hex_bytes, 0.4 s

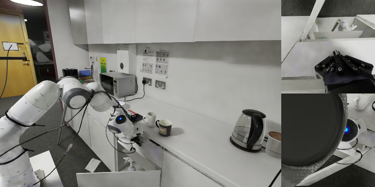R 11 712 902, 37 85 36, -70 0 72, 1. Camera 578, 1 30 95, 100 -2 0

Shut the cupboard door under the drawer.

A667366E68128CF7FEFD2
